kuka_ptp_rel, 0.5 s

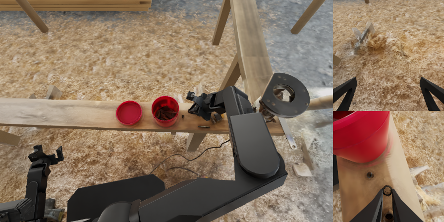R joints 62 106 -39 -66 -51 68 -5, 493 -494 27, 26 53 -81, 90 -44 -1, 14. L joints -10 -9 2 99 1 1 -34, 508 276 -201, 82 10 -56, 2 -99 -14, 99. Torso joints 200. Base. Camera 196 -342 732, 41 -5 -91, -18 -98 -3

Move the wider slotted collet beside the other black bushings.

R: PTP_REL {A1 0.76, A2 0.00, A3 -0.17, A4 0.02, A5 0.56, A6 -0.91, A7 -0.66}
R: GRIP(7.4)
